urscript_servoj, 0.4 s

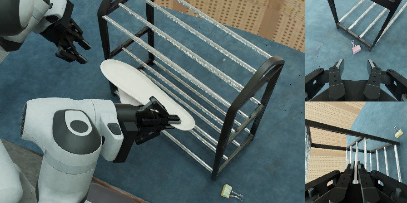R joints -11 -56 82 -153 -7 117 140, 275 -47 265, 57 -71 -43, -43 18 -88, 5. L joints -32 11 52 -139 -61 128 94, 472 314 139, 21 -53 -82, -95 -30 -4, 47. Camera -159 -184 1013, 52 22 -83, 39 -92 0
servoj([-0.1844, -0.9775, 1.4322, -2.6627, -0.1238, 2.0341, 2.4472]) # right
rq_move(241) # right
servoj([-0.5558, 0.1923, 0.9047, -2.4328, -1.0572, 2.2258, 1.6418]) # left
rq_move(115) # left

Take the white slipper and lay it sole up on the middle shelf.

servoj([-0.2088, -1.0150, 1.4624, -2.6868, -0.1502, 2.0804, 2.4722]) # right
rq_move(254) # right
servoj([-0.5361, 0.2631, 0.8794, -2.3914, -1.1003, 2.1740, 1.6246]) # left
rq_move(116) # left
